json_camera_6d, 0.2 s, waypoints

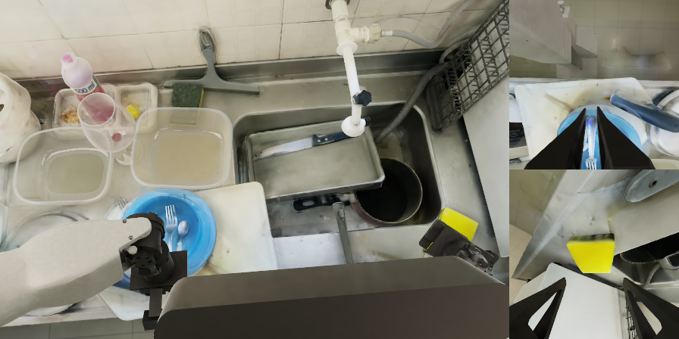R 433 159 925, 34 -9 93, -80 -55 24, 89. L -170 234 848, 3 59 80, -100 10 -3, 16. Camera 1012, 0 -30 -95
{"right": {"position": [0.433, 0.159, 0.925], "rotation": [-0.495, 0.828, 0.263, -0.798, -0.553, 0.238], "gripper": 0.089}, "left": {"position": [-0.170, 0.234, 0.848], "rotation": [0.094, 0.799, -0.593, -0.995, 0.096, -0.028], "gripper": 0.016}}

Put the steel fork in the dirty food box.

{"right": {"position": [0.433, 0.159, 0.925], "rotation": [-0.496, 0.828, 0.264, -0.798, -0.554, 0.237], "gripper": 0.089}, "left": {"position": [-0.173, 0.224, 0.818], "rotation": [0.108, 0.857, -0.503, -0.994, 0.103, -0.038], "gripper": 0.000}}
